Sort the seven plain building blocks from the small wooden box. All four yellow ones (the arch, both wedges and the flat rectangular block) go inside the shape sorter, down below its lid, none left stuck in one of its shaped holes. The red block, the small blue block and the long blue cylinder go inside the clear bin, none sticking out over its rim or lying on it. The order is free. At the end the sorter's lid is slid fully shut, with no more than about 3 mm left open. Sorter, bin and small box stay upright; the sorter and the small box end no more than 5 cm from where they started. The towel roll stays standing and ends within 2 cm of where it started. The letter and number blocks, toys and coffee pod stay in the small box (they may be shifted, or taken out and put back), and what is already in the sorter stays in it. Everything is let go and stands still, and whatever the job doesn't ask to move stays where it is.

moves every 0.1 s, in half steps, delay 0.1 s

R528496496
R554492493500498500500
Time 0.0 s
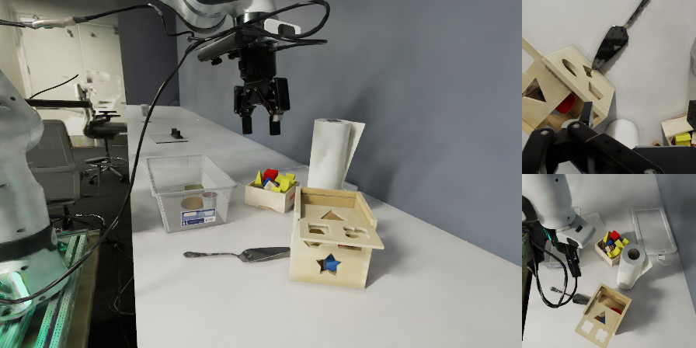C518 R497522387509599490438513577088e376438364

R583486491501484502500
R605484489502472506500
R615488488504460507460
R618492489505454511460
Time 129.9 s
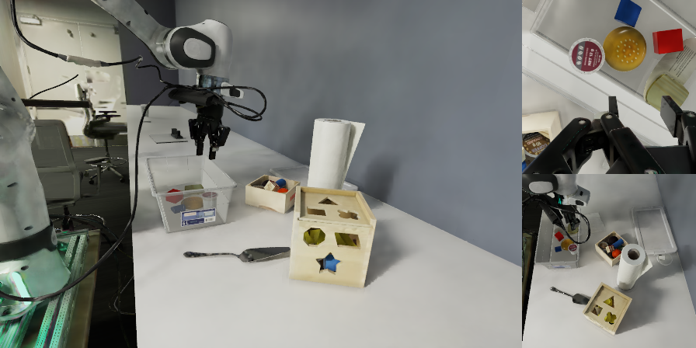C518 R458547443489599498415491552046e379438372

R600510559493496512500
R603512554493496512500
R606514551495496512500
R609518546495494512500
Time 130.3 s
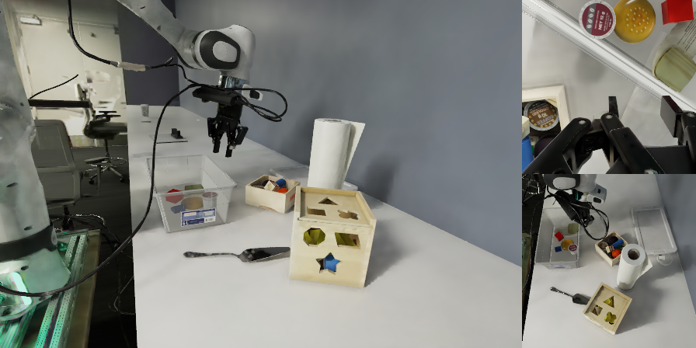C518 R470547452483598496415488552046e395442382

R612520541495494512500
R614522534496492514500
R616526529496490514500
R618530520496490514500
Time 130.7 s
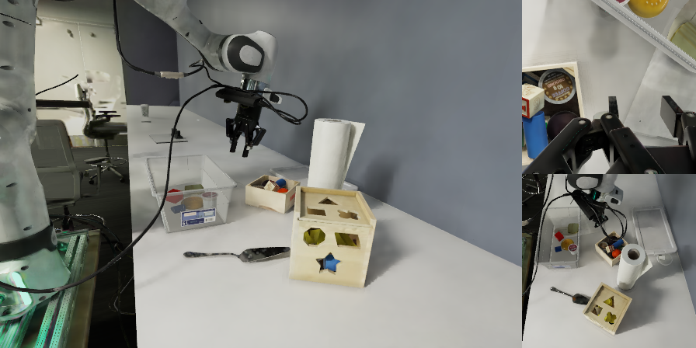C518 R481548457478597494416485552046e406447389

R620532513495490512500
R621536507497490511500
R619538501497490511500
R592530501498490509500
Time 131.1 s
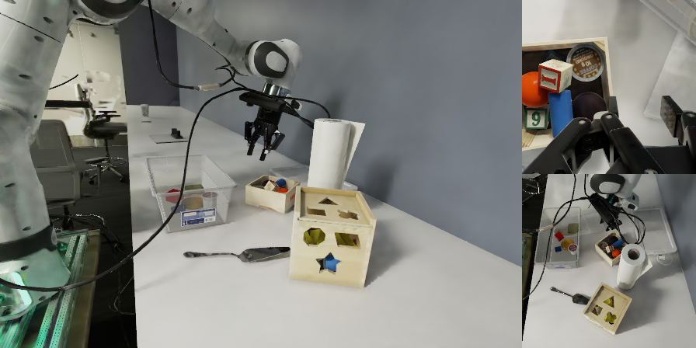C518 R495551458473596491416481551046e419456395

R587530500500490506500
R581528500499490504500
R577524499499490504500
R562522497501492504500
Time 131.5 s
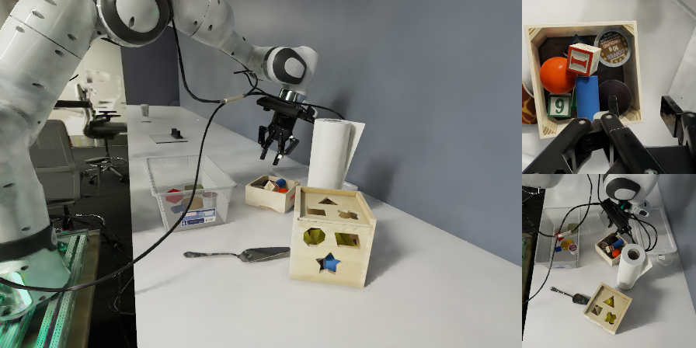C518 R505554458469594489416478550046e429467399

R558522498501492502500
R553522497500492500500
R551520496500492500500
R546520495502492499500
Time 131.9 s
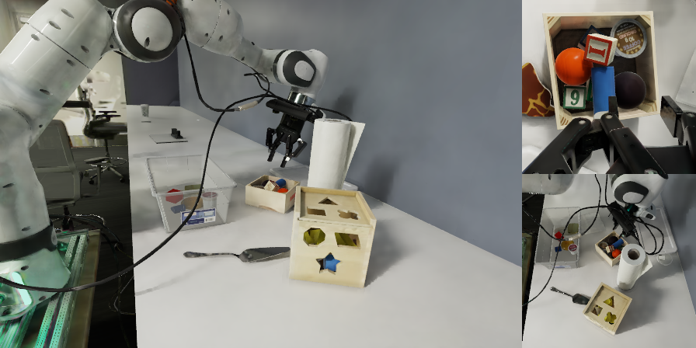C518 R511555458468594489417478550046e434473401

R544520494502492499500
R542520494502492499500
R540518493502492499500
R538518493500492500500
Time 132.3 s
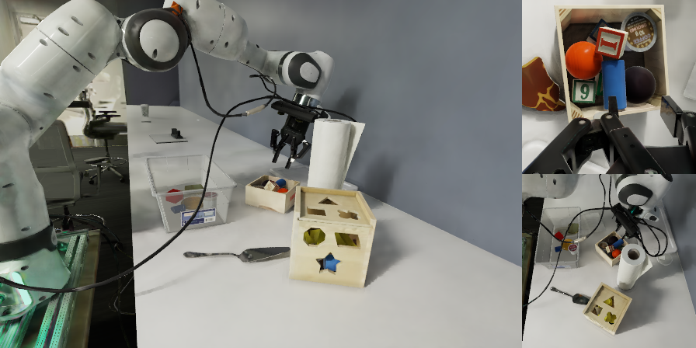C518 R514556458468594489417477550046e436477402

R532518495500492500500
R527516494499492498500
R524516495501492498500
R519514495501492498500
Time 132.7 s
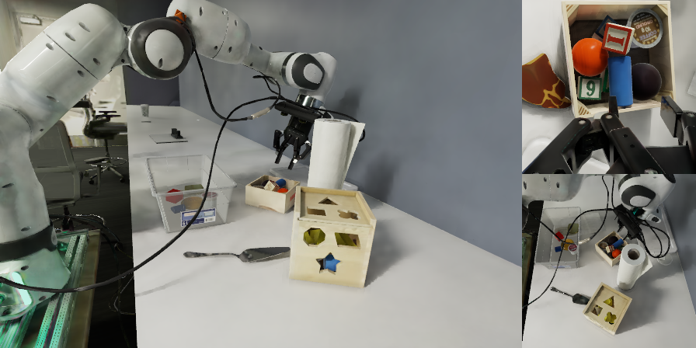C518 R516556458468594489417477551046e438480403

R519514495501492498500
R517514495501492498500
R515512496499494498500
R512510499
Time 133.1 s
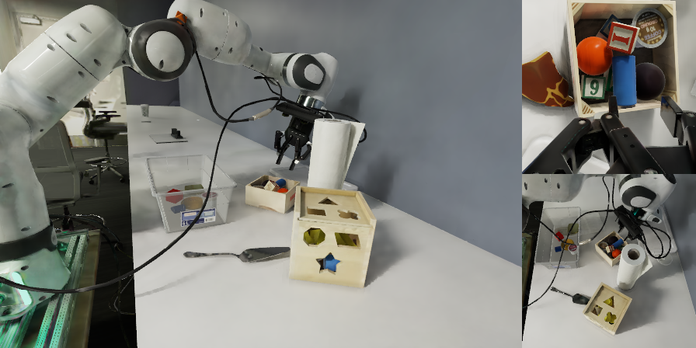C518 R517557457468594489416477549046e439481403

R509506502
R503502503
hold
hold
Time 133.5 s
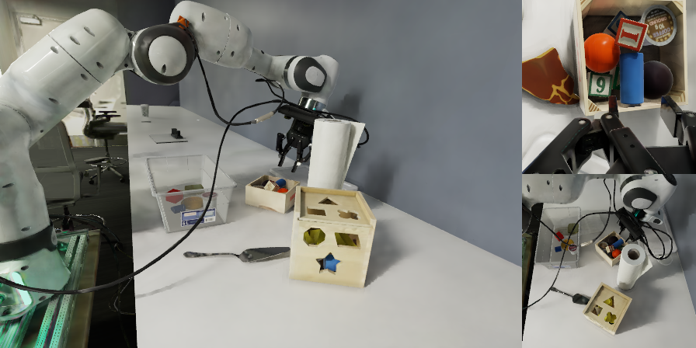C518 R518558457469594488415478548046e439482404

R498498499
R497498497
R497500497
R497498497
R497498497
R497498497
R497498497
R493518496502498501500
R488534495504496501500
R486540496504494501500
R486542496506496500500
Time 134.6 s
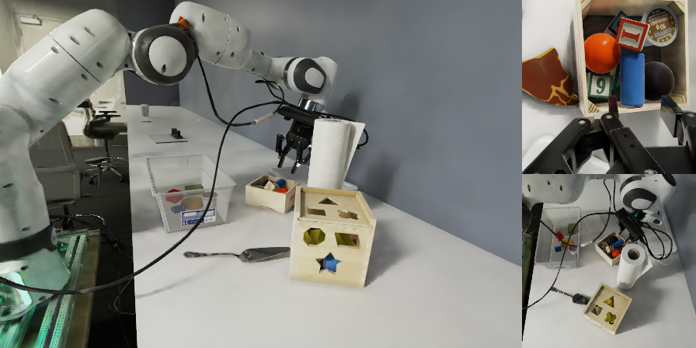C518 R518561457468594488414477547046e439482404

R484536494506498498500
R484528494
R482520495
R480514495
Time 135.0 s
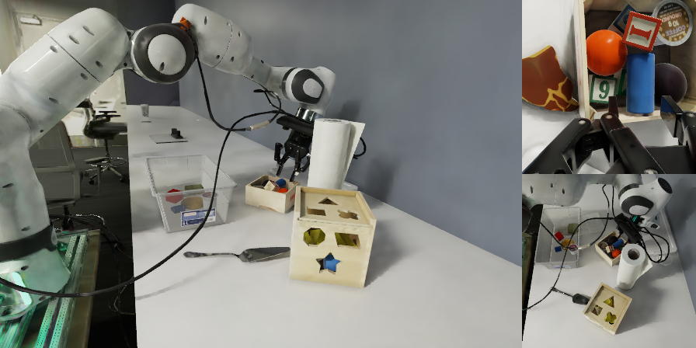C518 R517567457469594488414477546046e439482404

R482512495
R482512497
R482514497
R485510498
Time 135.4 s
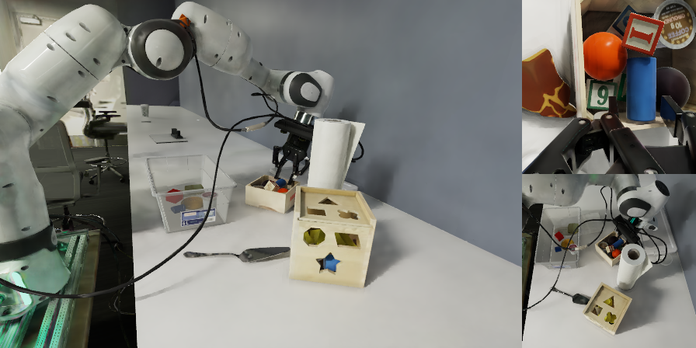C518 R516569456469594488414477546046e438480403

R487506498
R489500499
R492498500
R492496500
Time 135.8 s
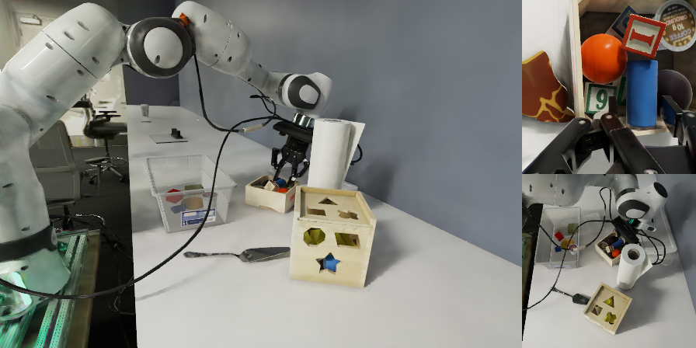C518 R515571456469594488414477546046e438479403

R494498502
R492498500
R490500501
R488504503
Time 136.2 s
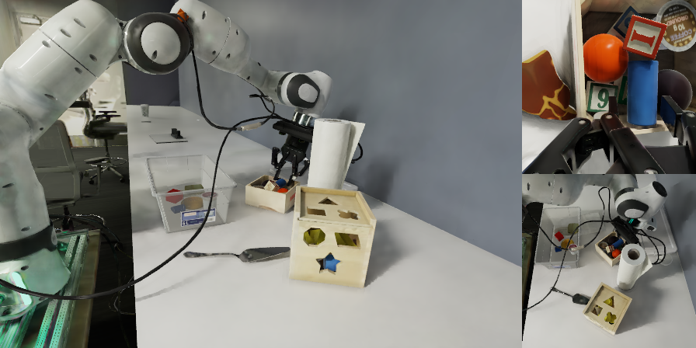C518 R515570455470595489414478545046e437477402

R491504505
R495504504
R499502504
hold
